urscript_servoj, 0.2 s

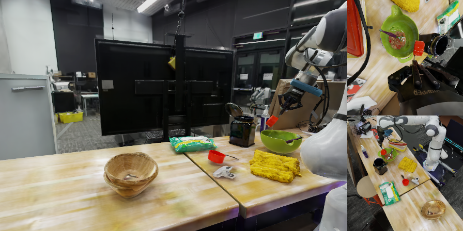R joints -48 1 -11 -108 27 109 -8, 380 -445 197, 38 19 -91, 79 45 42, 3. Camera -55 590 352, 80 -57 -19, -58 -82 1
servoj([-0.8433, 0.0177, -0.1941, -1.8799, 0.4783, 1.8998, -0.1425])
rq_move(247)

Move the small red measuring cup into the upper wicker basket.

servoj([-0.8517, -0.0045, -0.1981, -1.7239, 0.4283, 1.7163, -0.0472])
rq_move(254)
